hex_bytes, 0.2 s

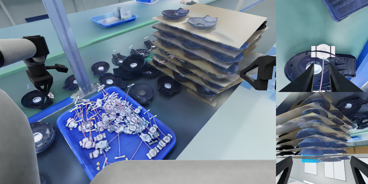R 302 204 261, -5 63 77, -100 -4 -3, 89. L -414 434 427, -14 98 -15, 73 0 -69, 23. Base. Camera 466, 0 72 70, 100 0 0

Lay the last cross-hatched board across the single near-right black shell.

80080080080080080002C80A80B8057FD7FD80BDAC800800800
